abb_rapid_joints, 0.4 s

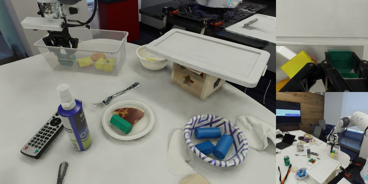R joints -16 65 -8 -85 24 150 102, 639 -257 39, 8 7 -99, 61 -79 0, 40. Camera 844 420 405, -51 -57 -65, -74 67 0
MoveAbsJ [-15.8,64.5,-7.9,-84.8,23.7,149.6,102.1], vmax, fine, tool0;
g_MoveTo 40.3;

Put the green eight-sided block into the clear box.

MoveAbsJ [-15.8,64.5,-7.9,-84.8,23.7,149.5,102.1], vmax, fine, tool0;
g_MoveTo 53.7;
